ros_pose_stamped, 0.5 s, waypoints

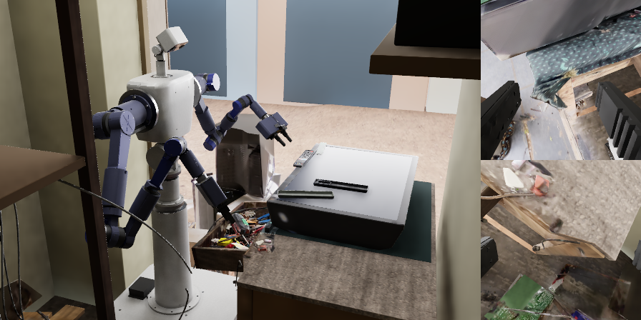R 458 -428 125, 59 0 -81, 50 -78 37, 82. L 421 422 120, 75 -19 -64, -36 -92 -15, 45. Camera 953 -1676 813, -32 88 -34, 94 34 0
right_pose: {position: {x: 0.4576, y: -0.4283, z: 0.1245}, orientation: {x: 0.898, y: 0.312, z: 0.293, w: 0.105}}
right_gripper: {position: 0.0820}
left_pose: {position: {x: 0.4213, y: 0.4221, z: 0.1204}, orientation: {x: 0.882, y: -0.201, z: 0.426, w: 0.009}}
left_gripper: {position: 0.0454}

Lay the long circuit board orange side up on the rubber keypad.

right_pose: {position: {x: 0.4576, y: -0.4283, z: 0.1245}, orientation: {x: 0.897, y: 0.313, z: 0.293, w: 0.105}}
left_pose: {position: {x: 0.4855, y: 0.4230, z: 0.1645}, orientation: {x: 0.867, y: -0.423, z: 0.263, w: 0.003}}
